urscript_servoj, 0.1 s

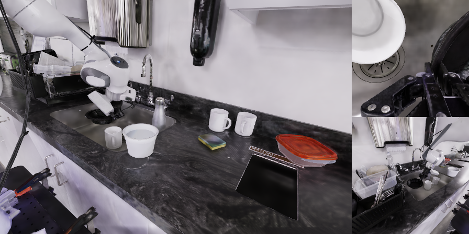R joints 68 40 -51 -122 91 135 -47, 562 239 117, 19 43 -88, -2 90 43, 14. Camera 31 -470 490, 79 48 -38, 55 -83 8
servoj([1.1930, 0.6977, -0.8860, -2.1318, 1.5849, 2.3551, -0.8122])
rq_move(215)

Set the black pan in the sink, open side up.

servoj([1.0828, 0.8753, -0.7870, -1.9348, 1.6519, 2.3592, -0.7610])
rq_move(255)
